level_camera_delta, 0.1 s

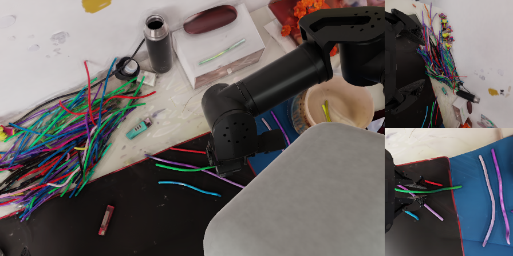R 77 892 125, 0 100 0, 24 0 -97, 18. L -383 689 -69, -5 60 80, 100 -1 7, 92. Camera 905, 0 97 25, 100 0 0

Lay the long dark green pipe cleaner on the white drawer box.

R499501500500500500493
